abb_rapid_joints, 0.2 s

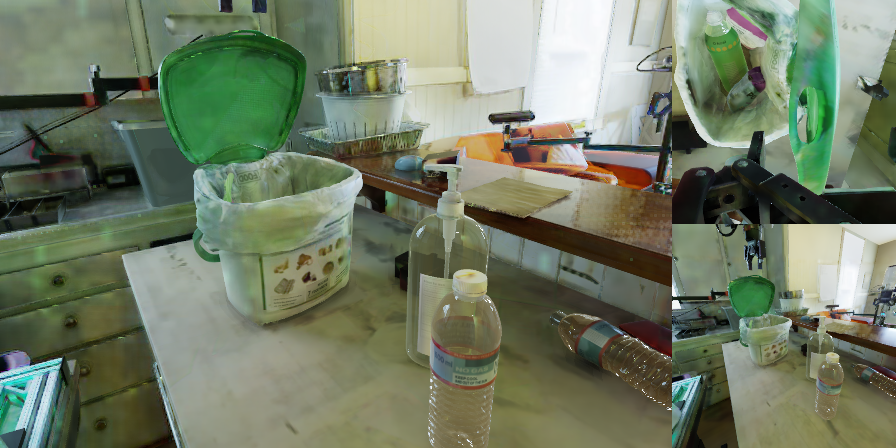R joints 3 -8 15 -87 10 80 -2, 449 207 464, -4 12 -99, -36 93 13, 88. Camera 286 -507 368, 37 87 -34, 91 -41 -4
MoveAbsJ [3.2,-7.8,15.4,-86.6,9.6,79.5,-1.6], vmax, fine, tool0;
g_MoveTo 88.3;

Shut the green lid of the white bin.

MoveAbsJ [3.1,-10.0,15.2,-94.0,10.8,84.5,-2.8], vmax, fine, tool0;
g_MoveTo 88.8;
